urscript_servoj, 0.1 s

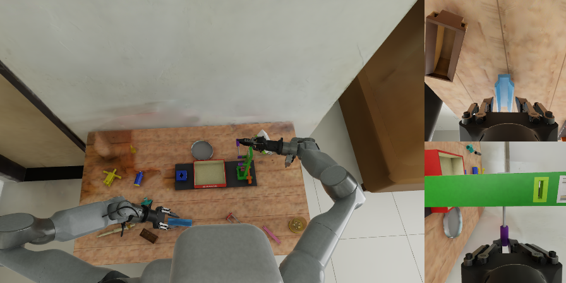R joints 19 48 -111 50 -38 43 75, 587 -163 176, 24 97 -9, 1 9 100, 13. L joints 148 25 -66 -110 143 8 -27, 266 127 37, -8 -68 -73, 99 -11 0, 42. Camera 48 -18 1272, 44 -2 -90, -4 -100 0
servoj([0.3338, 0.8301, -1.9440, 0.8660, -0.6563, 0.7485, 1.3159]) # right
rq_move(217) # right
servoj([2.5752, 0.4365, -1.1521, -1.9285, 2.5028, 0.1424, -0.4685]) # left
rq_move(136) # left

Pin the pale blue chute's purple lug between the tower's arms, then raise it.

rq_move(255) # right
servoj([2.5905, 0.4522, -1.1554, -1.9255, 2.4986, 0.1406, -0.4501]) # left
rq_move(139) # left
